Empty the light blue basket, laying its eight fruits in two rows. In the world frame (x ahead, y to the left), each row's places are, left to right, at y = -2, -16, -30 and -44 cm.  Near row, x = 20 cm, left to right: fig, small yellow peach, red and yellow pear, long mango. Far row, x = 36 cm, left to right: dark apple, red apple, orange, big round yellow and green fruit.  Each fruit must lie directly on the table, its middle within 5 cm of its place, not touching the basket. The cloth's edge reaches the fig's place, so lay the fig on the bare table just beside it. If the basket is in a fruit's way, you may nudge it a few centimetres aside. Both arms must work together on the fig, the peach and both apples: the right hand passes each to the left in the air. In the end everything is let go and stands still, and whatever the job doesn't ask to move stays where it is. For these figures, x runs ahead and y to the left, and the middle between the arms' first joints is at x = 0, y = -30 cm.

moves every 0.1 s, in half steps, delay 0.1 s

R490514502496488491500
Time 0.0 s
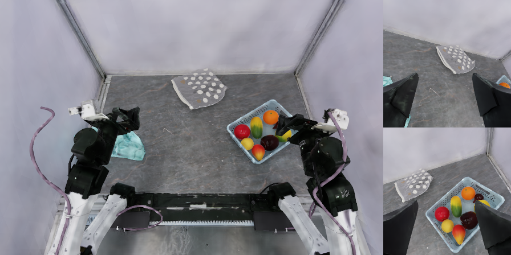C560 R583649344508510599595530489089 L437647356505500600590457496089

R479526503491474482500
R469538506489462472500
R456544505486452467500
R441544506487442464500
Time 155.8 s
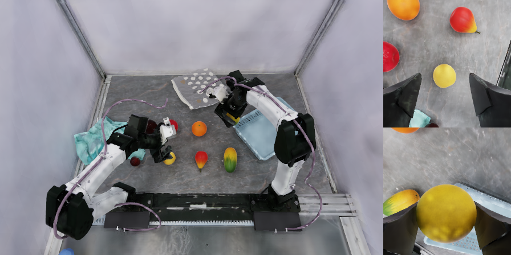C560 R543708380475596513557504582075 L475705350574562527536498407079

R461588505501472502500
R479580508502476504500
R488570512504478505500
R488558517507482506500
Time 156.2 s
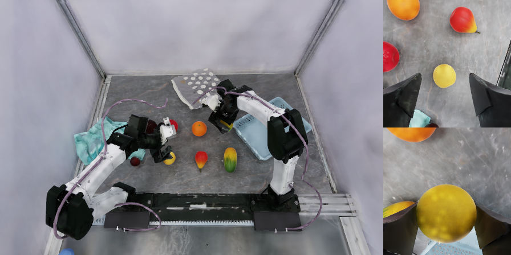C560 R538721379476597508549505587075 L475705350574562527536498407079

R487550515508484507500
R488538512505486506500
R489532510503490507500
R489528510503492507500
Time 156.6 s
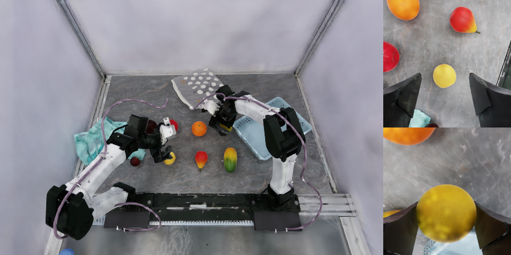C560 R538728380475596509545504589075 L475705350574562527536498407079

R490528507503492507500
R493528503501492506500
R493524503500494504500
R493522503501494506500
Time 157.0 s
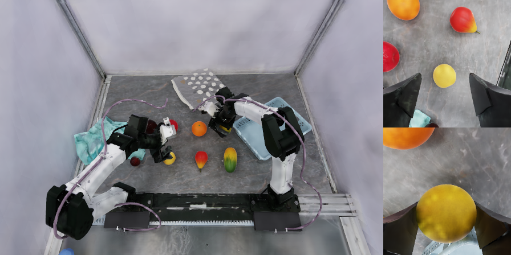C560 R538731380474596509544503589075 L475705350574562527536498407079

R493522503501494506500
R495522503500494504500
R495518503500494504515
R495512503500494504515
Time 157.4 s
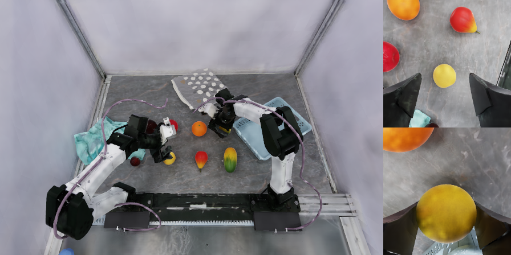C560 R537734381474596510544503590075 L475705350574562527536498407079

R496508502500494504512
R496506500500494504500
R496506500500494504500
R496506500500494504500
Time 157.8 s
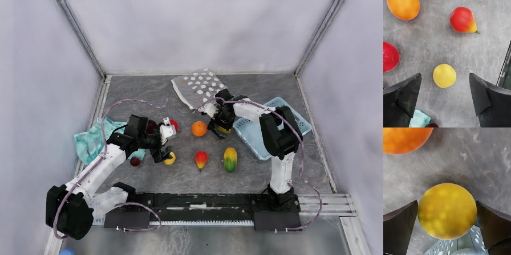C560 R537734381474596510544503590089 L475705350574562527536498407079

R497506499499496503500
hold
hold
hold
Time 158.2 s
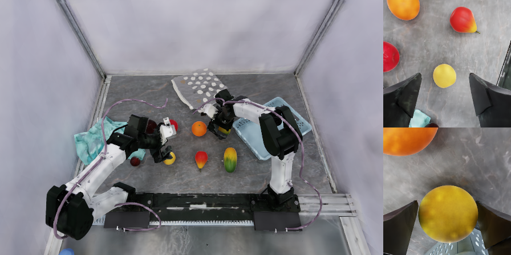C560 R537735381472596509542503591089 L475705350574562527536498407079

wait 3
R500472500
R500446500
R502404499
R499366503
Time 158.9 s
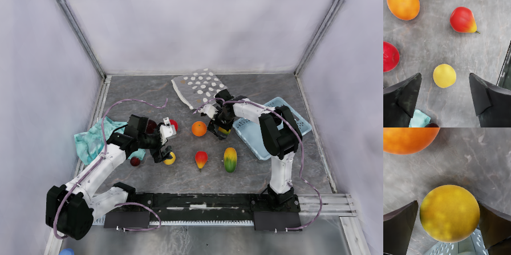C560 R537735380472596508542504591089 L475705350574562527536498407079

R499338503
R502324495
R508364485
R513414476
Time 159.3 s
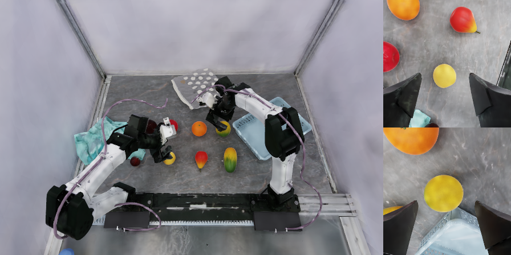C560 R534716384471595511542503591089 L475705350574562527536498407079

R515458471495500498500
R513474476495500498500
R508472485
R506472490
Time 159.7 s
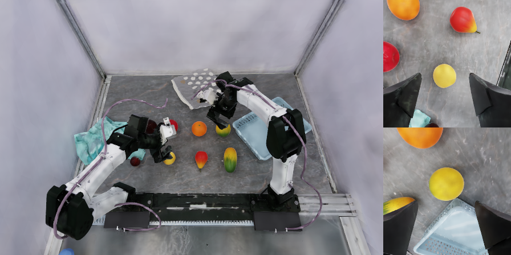C560 R535711382472596508542504591089 L475705350574562527536498407079

R504472494
R502472499
R500476504
R499486507
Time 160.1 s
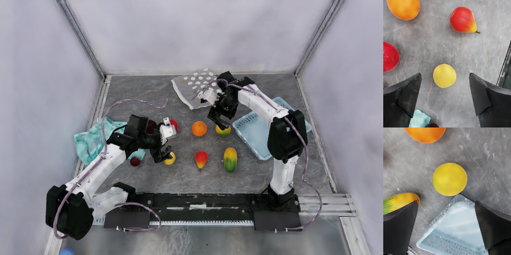C560 R536709380472596507542505591089 L475705350574562527536498407079

R498498505
R501504502
R501506502
R501506502
R501506502
R501506502
R501506502
R501506502
R501506502
R501506502
R499504503
R498506501
R498504501
R498504501
R498504501
R498504501
R498504501
R500504500
R500504500
R500504500
R500504500
R500504500
hold
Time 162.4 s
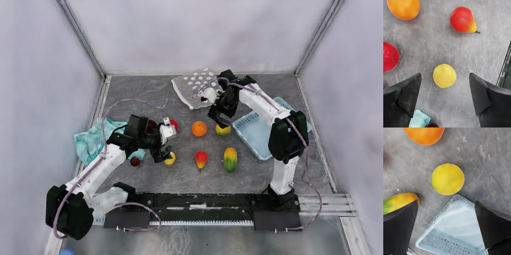C560 R536707381471595509542504591089 L475705350574562527536498407079

hold
hold
hold
hold
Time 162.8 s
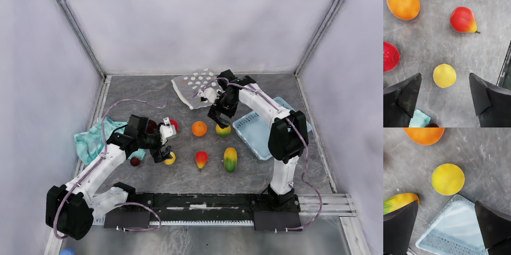C560 R536707381471595509542504591089 L475705350574562527536498407079

hold
hold
hold
hold
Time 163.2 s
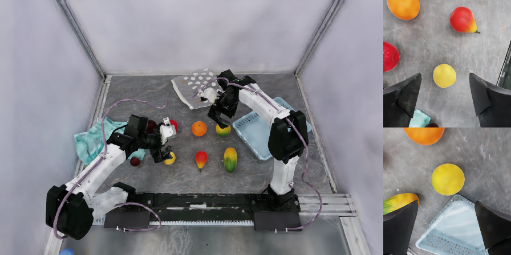C560 R536707381471595509542504591089 L475705350574562527536498407079

hold
hold
hold
hold
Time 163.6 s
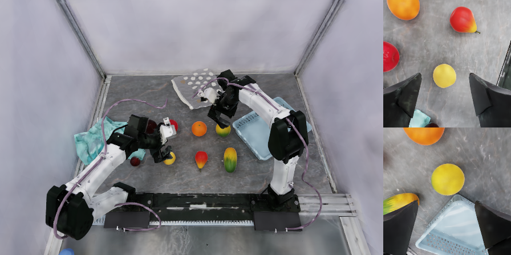C560 R536707381471595509542504591089 L475705350574562527536498407079

hold
hold
hold
hold
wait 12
done
